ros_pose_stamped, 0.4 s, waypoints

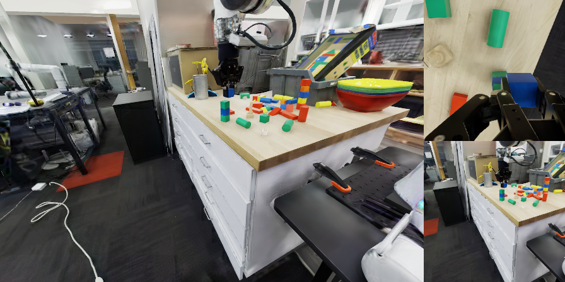R 516 231 131, 1 -1 -100, -25 97 -1, 30. Camera -9 534 249, 81 -34 -47, -41 -91 -6
pose: {position: {x: 0.5158, y: 0.2313, z: 0.1309}, orientation: {x: -0.126, y: 0.992, z: -0.004, w: 0.003}}
gripper: {position: 0.0298}

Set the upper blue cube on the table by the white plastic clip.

pose: {position: {x: 0.3552, y: 0.2296, z: 0.1270}, orientation: {x: -0.076, y: 0.997, z: -0.002, w: 0.000}}
gripper: {position: 0.0196}
